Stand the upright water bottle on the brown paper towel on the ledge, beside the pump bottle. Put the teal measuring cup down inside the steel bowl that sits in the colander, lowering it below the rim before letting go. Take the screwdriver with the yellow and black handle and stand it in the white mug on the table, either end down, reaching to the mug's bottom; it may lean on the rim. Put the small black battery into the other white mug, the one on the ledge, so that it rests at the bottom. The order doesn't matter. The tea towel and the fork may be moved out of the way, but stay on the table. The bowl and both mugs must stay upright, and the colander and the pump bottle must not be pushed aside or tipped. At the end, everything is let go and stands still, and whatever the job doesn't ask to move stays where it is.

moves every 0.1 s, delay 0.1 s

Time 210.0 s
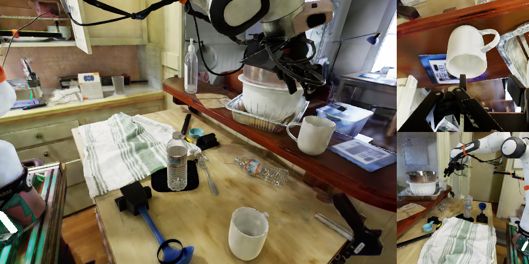C528 R567542383550584520463500593060e417478361

R360575487499485509522
R366561487499486505514
R377539488499486501505
R386519490500486497500
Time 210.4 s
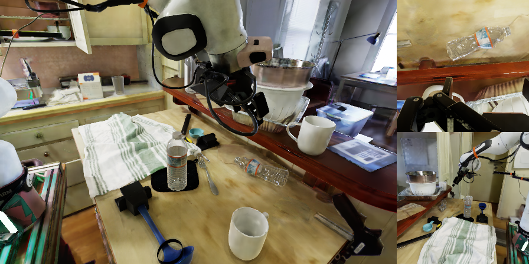C528 R534561381540587527449497586087e396468358

R391510492501486495500
R396508493501486495500
R401510493501487494500
R416510495502489495500
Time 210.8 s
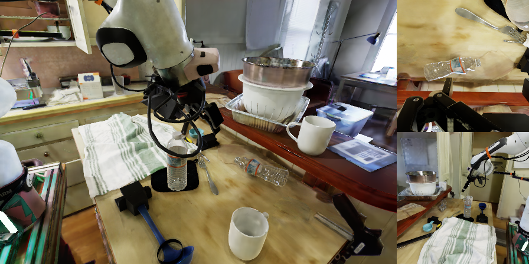C528 R505566379537587533436498577087e374465354

R429511497502490495500
R450509499502493496500
R466509501502495496500
R480505502502497497500
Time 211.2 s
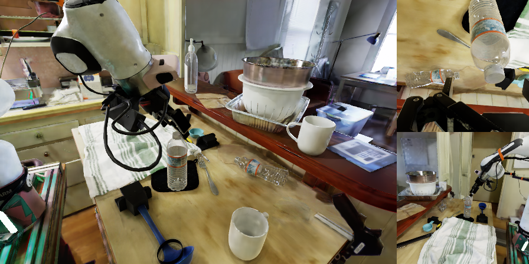C528 R487570377537585538429500570087e357466350

R489502503502499498500
R494500502
R497499502
R497498501
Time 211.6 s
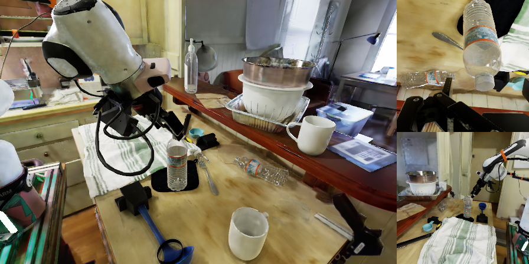C528 R484571377537585539428500569087e354467348

R497498501
R497498501
R498499501
R498499501
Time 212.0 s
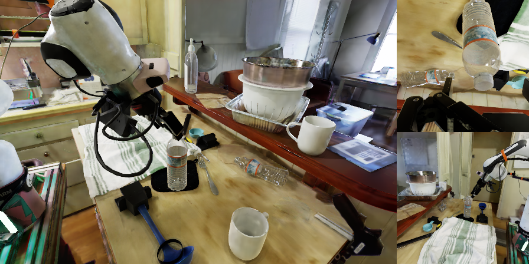C528 R483571378538584539428500569087e353467347

hold
hold
hold
hold
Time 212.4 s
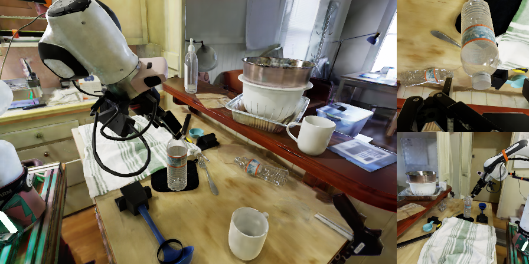C528 R483570378538583540428500569087e353467346

hold
R504512501
R507524503
R510539506
R513551508
R513549507
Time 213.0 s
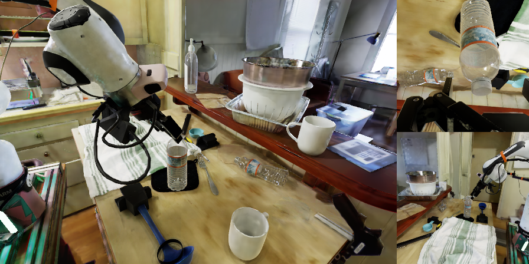C528 R483575379540582541428500570087e357467346

R514543506497500502500
R515530504497500501500
R516519503
R515512502
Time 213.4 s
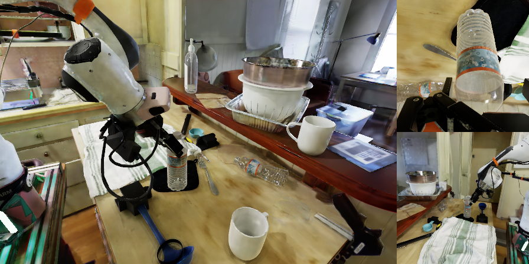C528 R484587381538583540428499570087e369465346

R514508501
R512504501
R511502501
R511501501
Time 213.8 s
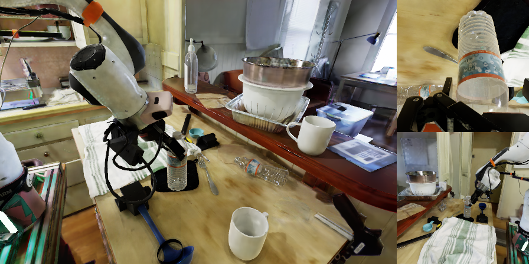C528 R485590382538583540428500570087e373465348

R510501500
R510501500
R509502500
R506502501
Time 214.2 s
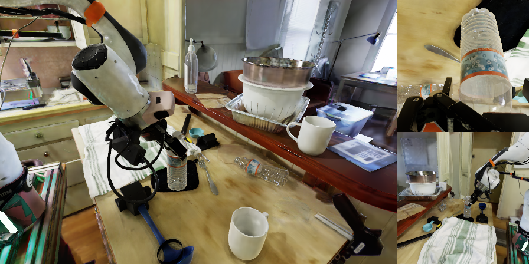C528 R486589382539583540428500570087e374465348

R503502501
hold
hold
R499498500
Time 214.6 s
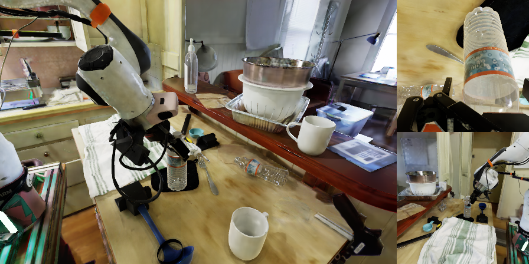C528 R488590382538584539428501570087e377465349

R498498500
R498498500
R498498500
R498498500
R498498500
R498498500
R498498500
R498498500
R498499500
R498500500
R497501500
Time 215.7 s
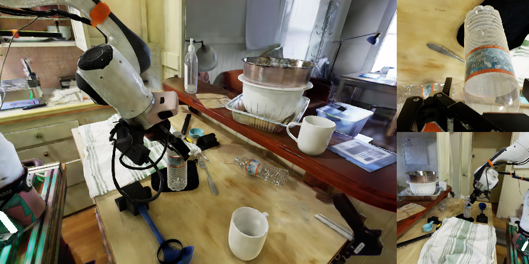C528 R488590382539583539428501570087e376465349

R497501500
R497501500
hold
hold
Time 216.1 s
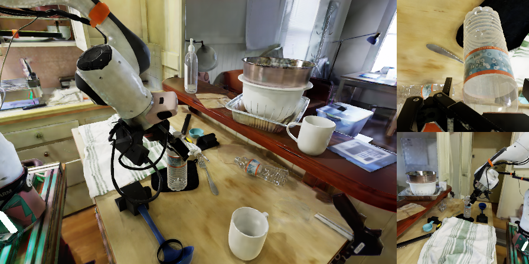C528 R488590382539584539428501570087e376465349

hold
hold
hold
R501500500500500501460
R501500500500500501460
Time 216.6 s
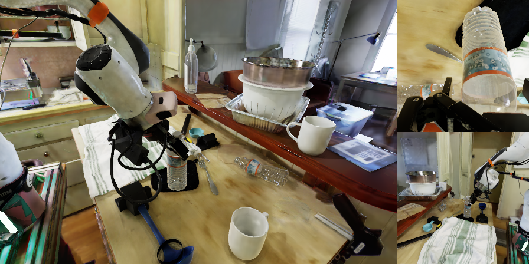C528 R487590382539583539428500570086e376465349

R501500500500500501460
R501499499500500500460
R502499500500500500460
R502499500499500500460
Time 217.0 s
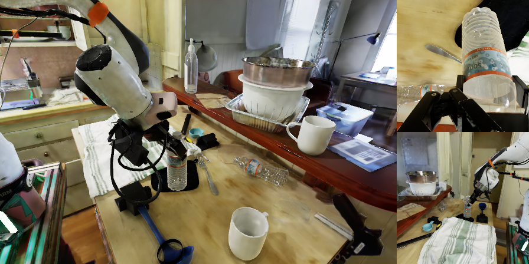C528 R487590382538583540428500570062e376465349

R503491505499500500460
R504482510500500500460
R509470527
R514459543
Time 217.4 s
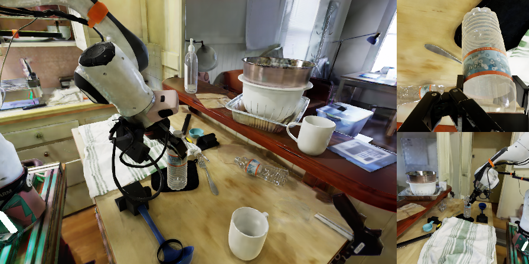C528 R487589383537585539428500569062e375465349

R521451561
R524449572
R526451578501500499490
R527454579
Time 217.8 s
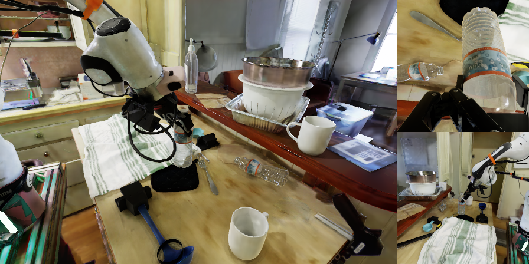C528 R491576400538584539427501569062e372465352

R529457579
R532460579
R534462581501501502490
R535463583
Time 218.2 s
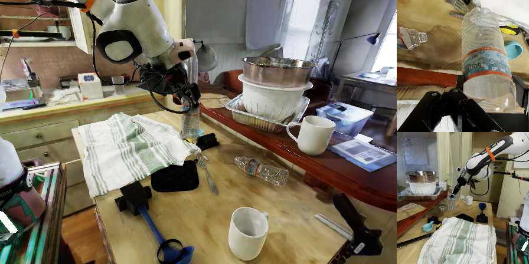C528 R496562422538584539427502568062e373465357

R537465585
R538466587
R539469590
R540471592502499502490
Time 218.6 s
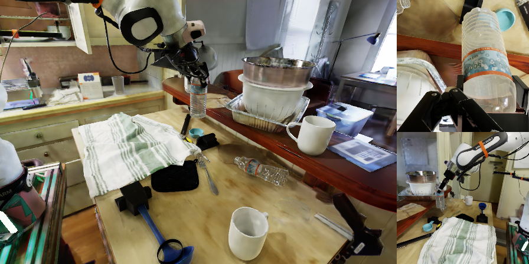C528 R503551444538584538427502569062e382466363

R541475595
R541478598503499502490
R540484597503499501490
R537489595503499501490
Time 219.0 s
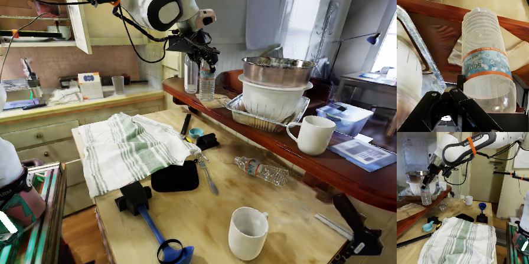C528 R512542466538585537427503568062e396470371

R533496586503499501490
R530500578503499501490
R524510561503499501490
R518518546
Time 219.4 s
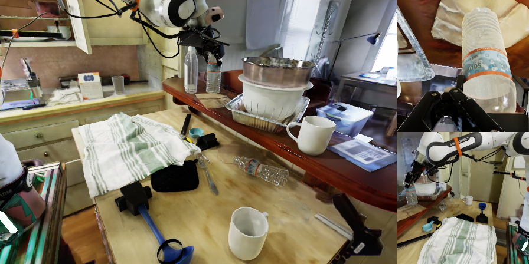C528 R520539486538584538427502568062e409477380

R511524532
R506526524
R503522520
R502518520
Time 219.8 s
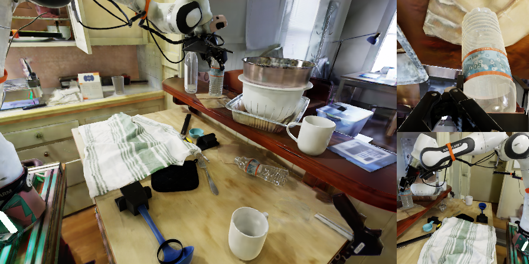C528 R524546491537585538427501568062e414482384

R501514520503499499490
R500513519503499499490
R499512518503499499490
R499511518503499499490
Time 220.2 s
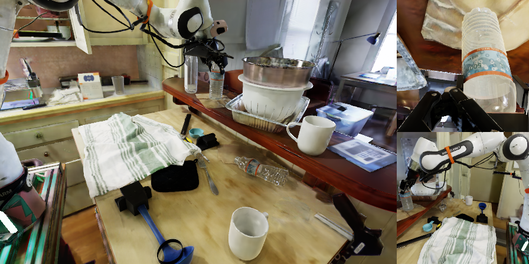C528 R524550491536585538427501568062e416484385

R498511517503499499490
R498510517503499499490
R497508516503499498490
R497507516
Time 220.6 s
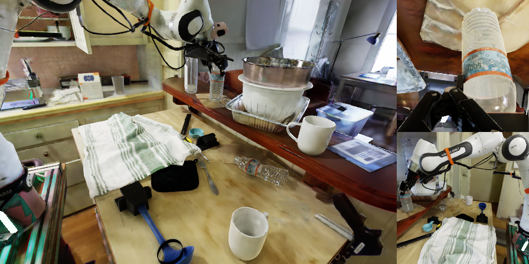C528 R525551492536585538427501568062e416484386

R497507516
R496507515
R496507515
R496507513
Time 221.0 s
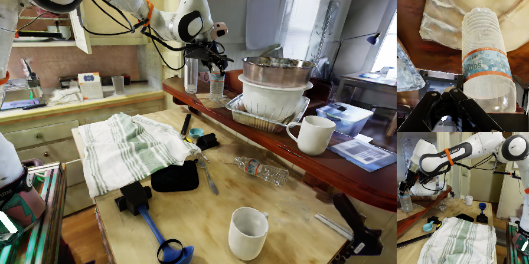C528 R525551493537584539427501568062e416484386

R497507509
R497507506
R498506503
R498506502
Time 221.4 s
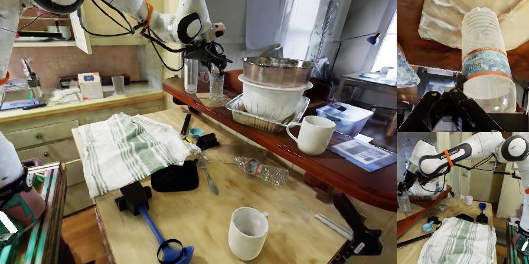C528 R524552495538583540426501567062e416485387

R498506502
R498505502
R498505501500500502526
R497505501500500502526
R497505501500500502526
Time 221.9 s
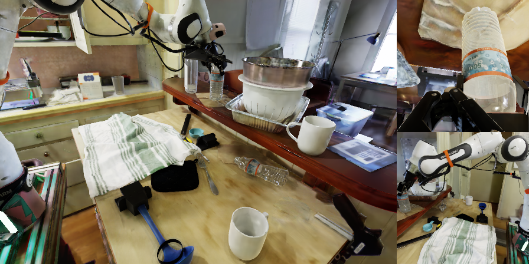C528 R524552495538583540426501568064e416485387

R498504501500500502520
R494494492500500501512
R489485484
R479476473
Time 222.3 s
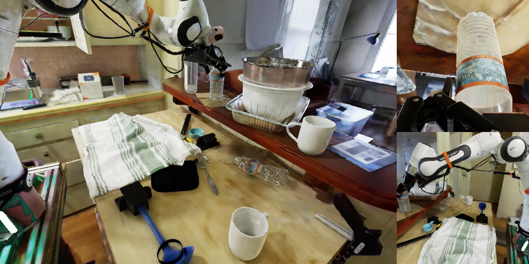C528 R523554496537584540426500568087e416485387

R470470463
R466483453498501501500
R465499447496501503500
R467527441494503505460
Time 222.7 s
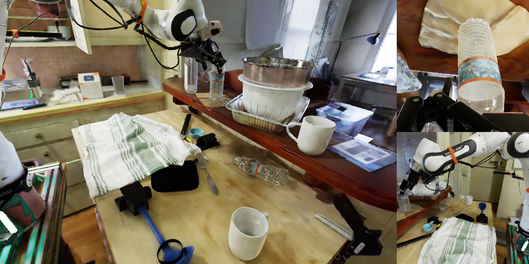C528 R518550490537584540428499569087e411480383

R470547438494504506460
R473561436493505507460
R475566434493506507460
R475565434493507507463
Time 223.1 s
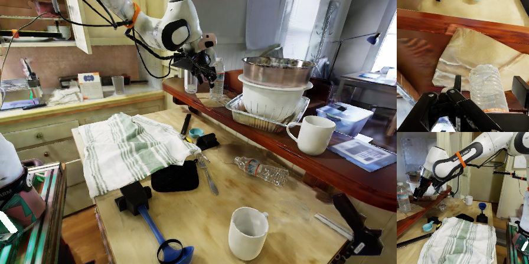C528 R512562477533588534431498572067e407476379

R474563435493507507473
R474559437494507506482
R474557439494507506491
R479549449494506504500
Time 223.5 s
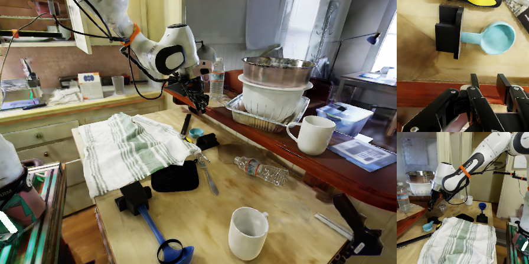C528 R506587457527593524437498578030e407475377

R484542459495505503500
R492530475496503501500
R498522486497502500500
R501511494
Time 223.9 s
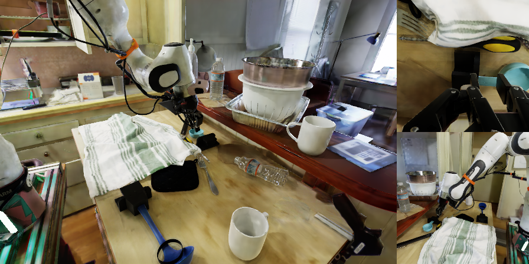C528 R501602446523595519442498582030e408476376

R502503498
R502498499
R502496500
R502496499
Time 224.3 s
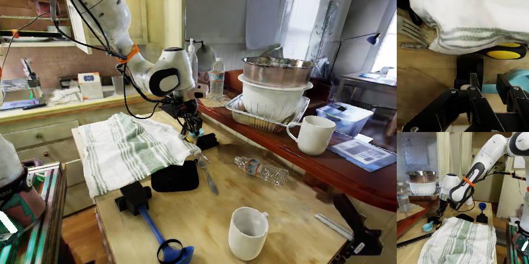C528 R501604445523596518443499582030e410477377

R501496499
R501496499
R501496499
R500497500
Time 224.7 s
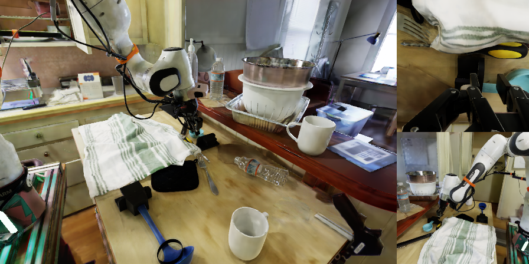C528 R501604445524595517442500582030e410477377

R500498500
hold
hold
hold
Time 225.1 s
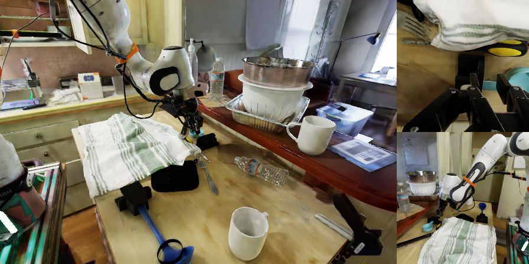C528 R501603445525595517442500582030e410477377

hold
R501510500
R503520500
R506530502
R508538505
R510537508
R512533509
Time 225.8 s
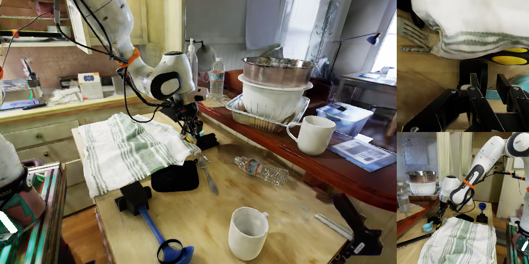C528 R501609444524596516442501582030e412478379

R511525509
R511519508
R509514508
R508511507
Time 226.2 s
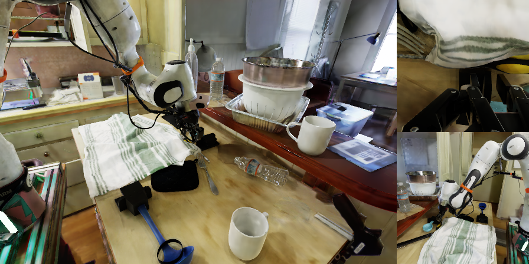C528 R503615445523596516442500582030e416482381

R507509506
R506508505
R505507505
R505507504
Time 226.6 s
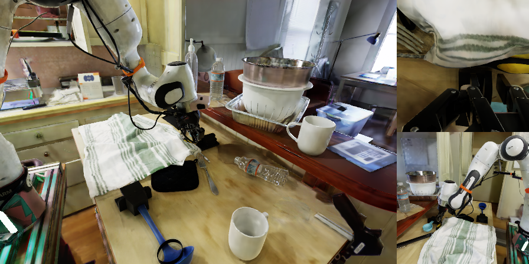C528 R503616445523596516442500582030e417483382

R504506504
R503505502
R502503501
hold
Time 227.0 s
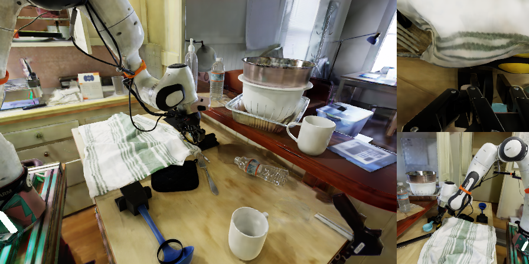C528 R504618446524596517442500582030e418484382

hold
R500498500
R499498500
hold
R498499499
R499499499
R499499499500500501469
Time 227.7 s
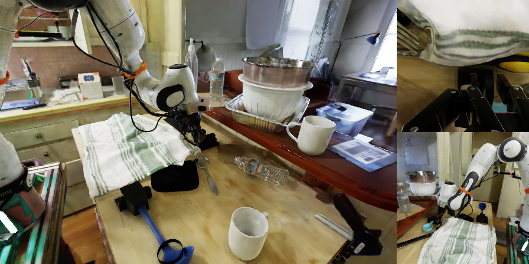C528 R505618447524595517442500582030e419484383

R499499499500500501469
R499499499500500501472
R499499499500500501481
R498500498500500501487
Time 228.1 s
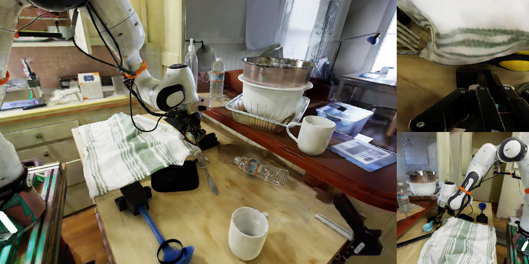C528 R505618447525595517442500582013e419484383

R497501498500500501488
R496492497500500501488
R495482496
R486464490
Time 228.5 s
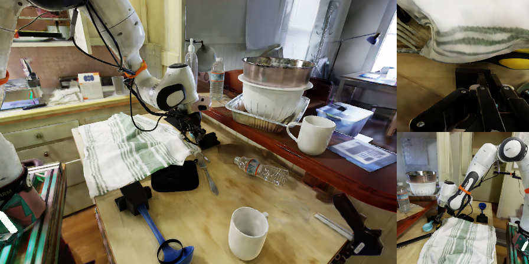C528 R505617447525595518442500582012e418484382

R477449483
R468444477
R460443472
R462455474
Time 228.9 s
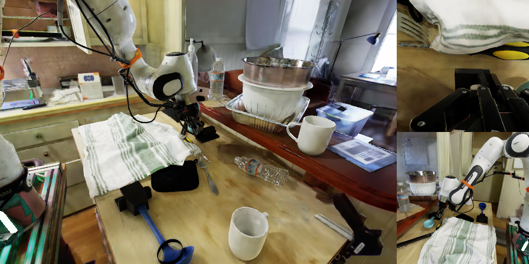C528 R502606444524596517443500582011e411478378

R467467478
R477480485
R486489491
R492494495
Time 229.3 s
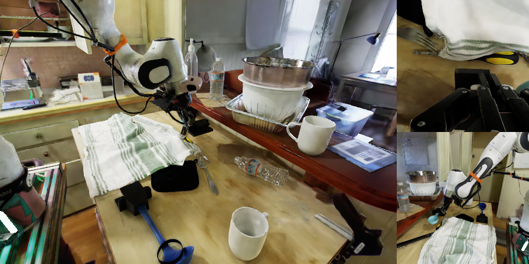C528 R495597439524596517443500582011e401472372

R495496497
R496496499
R497495499
R498494500
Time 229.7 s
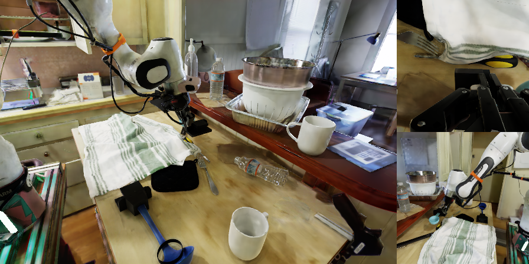C528 R493597438524596517443500582011e400471371

R498495499
R499497499
hold
hold
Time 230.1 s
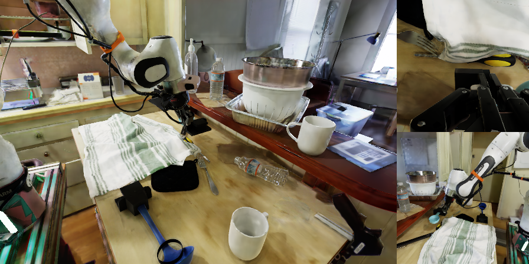C528 R493595438524596517442499582011e399470371

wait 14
R500489501
R499478501500499499490
R495455500500498497490
R489435498499497496490
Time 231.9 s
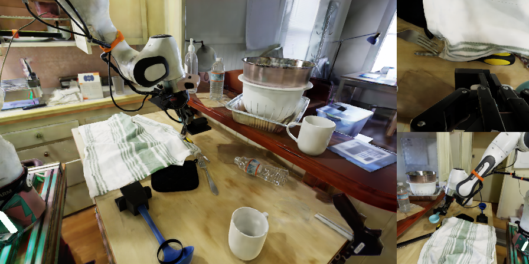C528 R493594438525595518442500582011e397470370

R484417495499496494490
R480405493499496492490
R482401491500496491490
R485402489500496490490
